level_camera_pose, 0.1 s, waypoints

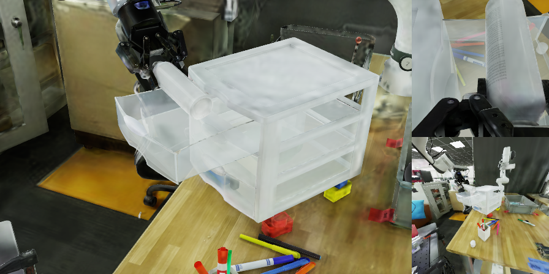R -73 422 874, 41 66 -63, -83 -1 -55, 51. Camera 760, 0 53 85, 100 0 0
R482606469541566437417499445051

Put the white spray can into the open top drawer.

R482611469541566437417499445010
